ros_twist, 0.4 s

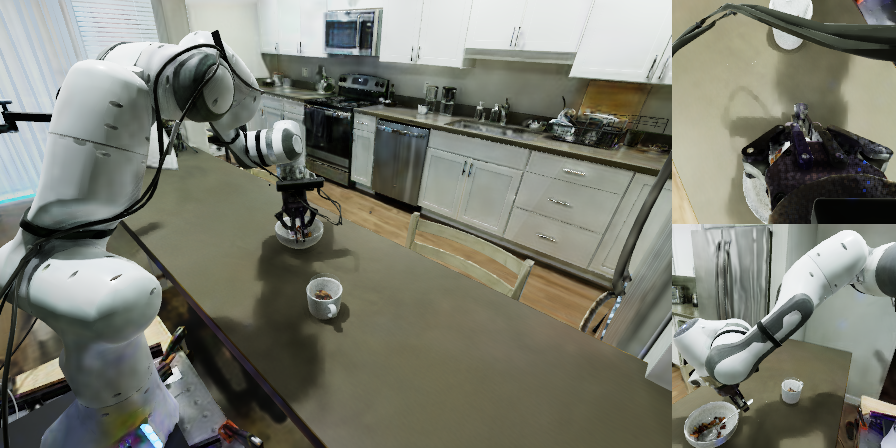R 530 184 86, -18 -39 -90, -90 44 -1, 17. Camera 6 -500 617, 62 62 -49, 72 -70 2

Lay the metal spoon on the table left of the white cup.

twist: {linear: {x: -0.032, y: -0.027, z: 0.053}, angular: {x: 0.60, y: -0.27, z: 0.07}}
gripper: {position: 0.000}
